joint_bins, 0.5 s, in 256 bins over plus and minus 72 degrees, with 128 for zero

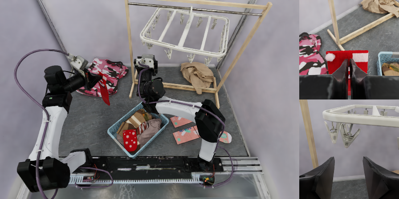R joints 55 104 78 70 54 -40, 385 -10 408, 91 -10 40, -12 -99 2, 45. L joints 8 60 59 -10 48 9, 327 221 335, 74 -66 -12, -67 -74 0, 1. Camera -193 1 891, 57 -2 -82, -1 -100 2

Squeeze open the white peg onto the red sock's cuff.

128 128 128 128 128 128 137 119 157 141 161 141 113 2
